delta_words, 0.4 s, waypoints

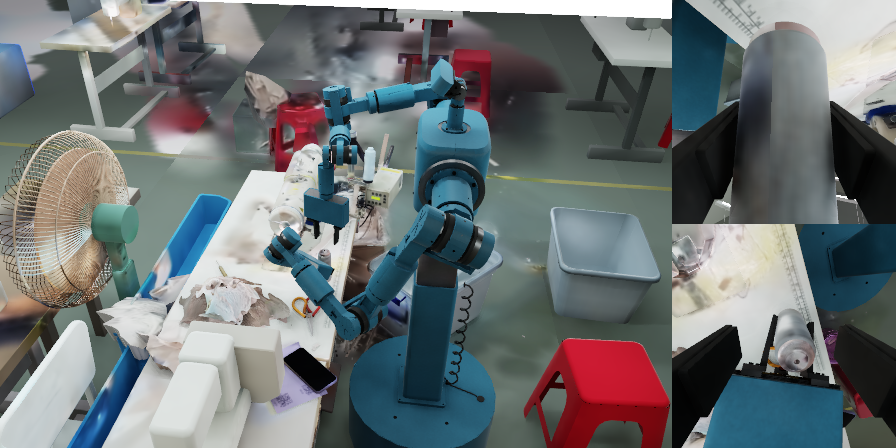R -30 1109 1546, 0 100 0, 88 0 -47, 62. L -37 1214 1519, 49 63 60, -77 -2 64, 44. Camera 1308, 0 56 83, 100 0 0

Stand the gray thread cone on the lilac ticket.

R up 4 near 1 tipaway 0 open 1 L left 39 up 4 near 103 tipnear 1 cw 33 tipleft 3 close 44
